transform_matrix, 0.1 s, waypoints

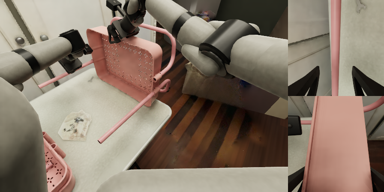R 679 169 271, 45 56 -70, 76 -65 -3, 74. L 633 407 159, 43 42 -80, -52 -61 -60, 48. Base. Camera 65 58 530, 71 0 -71, -1 -100 -2
right matrix: 0.466 0.764 0.447 0.679 0.522 -0.645 0.558 0.169 0.715 -0.027 -0.699 0.271; gripper: 0.074
left matrix: 0.738 -0.518 0.432 0.633 -0.673 -0.611 0.416 0.407 0.049 -0.598 -0.800 0.159; gripper: 0.048
base: 0.000 0.000 0.000

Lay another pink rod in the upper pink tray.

right matrix: 0.461 0.764 0.451 0.681 0.529 -0.645 0.552 0.168 0.712 -0.016 -0.702 0.270; gripper: 0.033
left matrix: 0.743 -0.519 0.423 0.632 -0.668 -0.614 0.420 0.408 0.042 -0.595 -0.802 0.159; gripper: 0.049
